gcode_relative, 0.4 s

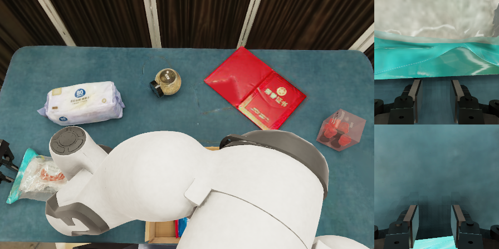R 248 284 34, -16 16 -97, -98 9 18, 30. L 273 547 32, -19 -13 -97, -98 11 18, 26. Camera 160 -12 849, 35 1 -94, 5 -100 0

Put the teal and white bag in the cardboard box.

T1 G91 G1 X1.1 Y13.3 Z0.1
T2 G91 G1 X-1.5 Y-15.4 Z0.2 A0.0 B0.0 C0.0 S26.0
